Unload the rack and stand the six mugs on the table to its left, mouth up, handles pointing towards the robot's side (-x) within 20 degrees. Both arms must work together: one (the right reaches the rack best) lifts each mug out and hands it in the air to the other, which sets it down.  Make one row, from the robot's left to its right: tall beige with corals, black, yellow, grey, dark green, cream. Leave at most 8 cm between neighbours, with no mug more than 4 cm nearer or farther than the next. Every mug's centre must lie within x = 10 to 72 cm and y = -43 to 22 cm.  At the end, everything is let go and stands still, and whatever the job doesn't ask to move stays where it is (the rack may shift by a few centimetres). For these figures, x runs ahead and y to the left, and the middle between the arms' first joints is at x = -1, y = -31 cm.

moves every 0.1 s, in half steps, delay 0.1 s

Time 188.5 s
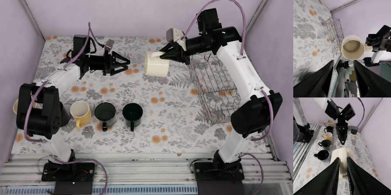C559 R517650387413548509498479598017 L488674392597519514521404481049

R484476487502486517490 L507504488
R483476484500486516490 L507504488
R484476487500488516490 L507504488
R484476487500488516490 L507504490
R484478487500488516490 L506502492
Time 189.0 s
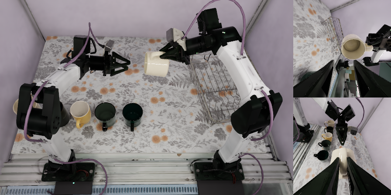C559 R517650387412547509498478598017 L488674391598518512521404482049

R485478485500488516490 L504500497
R485478485500488516490
R485478485499488515490
R485480485499488515490
R486478484499488515490
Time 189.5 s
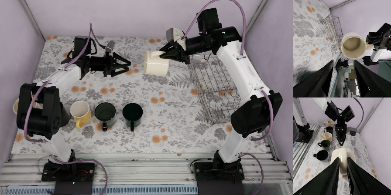C559 R517650387412547509498478597017 L489674390598518511520404482049

R486480484499488515490 L519500503503500499522
R486480484499488515490 L537502504502498496522
R486480484499488515490 L558508506500498496515
R485480485499488515490 L564510512498494495500
R485480485499488515490 L556508523499492497500
